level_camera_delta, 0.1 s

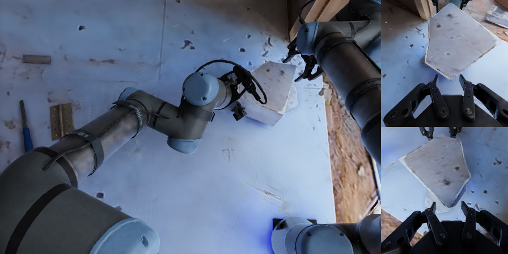R 320 866 449, -43 88 -20, -43 0 90, 70. L 135 871 344, 41 88 24, 51 0 -86, 60. Camera 973, -1 96 29, 100 1 0

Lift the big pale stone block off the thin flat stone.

R499506497500508501501 L502503497500494500501
